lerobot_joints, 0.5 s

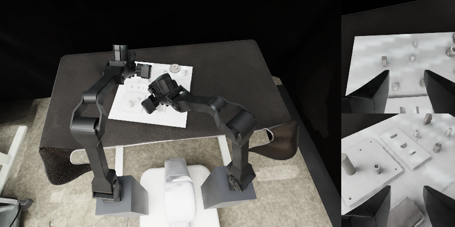R joints 36 110 65 7 -2 -2, 410 60 89, 61 49 -62, 63 -78 0, 31. L joints -11 115 87 -13 4 4, 542 136 137, 71 -21 -67, -28 -96 0, 35. Camera -116 7 841, 49 -2 -87, -9 -100 -2
{"right_j1.pos": 36.0, "right_j2.pos": 110.2, "right_j3.pos": 64.9, "right_j4.pos": 6.8, "right_j5.pos": -2.2, "right_j6.pos": -1.6, "right_grip.pos": 36, "left_j1.pos": -10.7, "left_j2.pos": 115.4, "left_j3.pos": 86.7, "left_j4.pos": -13.5, "left_j5.pos": 4.3, "left_j6.pos": 3.8, "left_grip.pos": 40}

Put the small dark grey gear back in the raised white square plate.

{"right_j1.pos": 41.6, "right_j2.pos": 126.4, "right_j3.pos": 82.1, "right_j4.pos": 6.6, "right_j5.pos": -0.1, "right_j6.pos": 0.3, "right_grip.pos": 36, "left_j1.pos": 4.7, "left_j2.pos": 98.8, "left_j3.pos": 74.7, "left_j4.pos": -17.6, "left_j5.pos": 11.2, "left_j6.pos": 9.7, "left_grip.pos": 45}
